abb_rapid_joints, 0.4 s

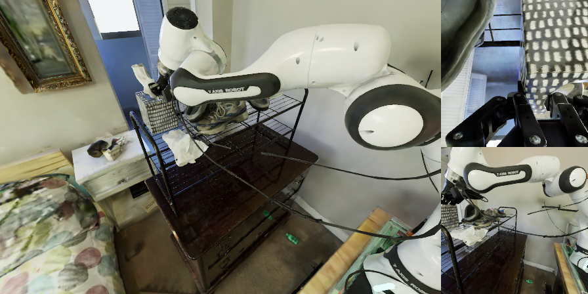R joints 22 42 5 -58 -28 136 37, 832 340 448, 65 3 -76, -4 100 1, 26. Camera 165 524 742, 63 -42 -65, -55 -83 0
MoveAbsJ [21.9,42.0,5.5,-57.5,-27.5,135.5,36.7], vmax, fine, tool0;
g_MoveTo 25.7;

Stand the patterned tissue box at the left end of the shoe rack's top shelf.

MoveAbsJ [23.0,43.0,4.2,-57.8,-27.8,137.3,37.2], vmax, fine, tool0;
g_MoveTo 0.0;
